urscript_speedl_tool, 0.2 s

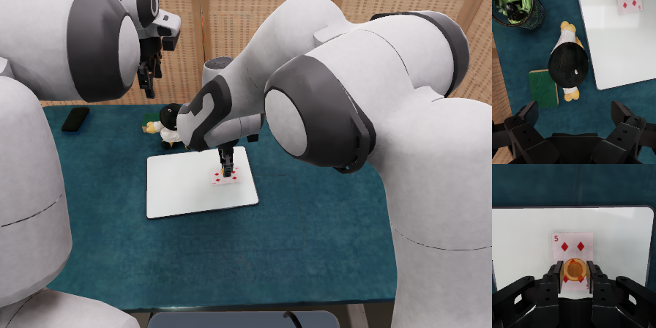R -37 721 635, 2 100 -1, 17 -1 -98, 26. L -231 548 771, 0 100 1, -4 1 -100, 85. Camera 769, 2 74 67, 100 -2 0

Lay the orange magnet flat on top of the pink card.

speedl(in_tool([0.000, -0.001, 0.004, 0.01, 0.00, 0.00]), a=5) # right
rq_move(230) # right
speedl(in_tool([0.000, 0.000, 0.000, 0.00, 0.00, 0.00]), a=5) # left
rq_move(0) # left
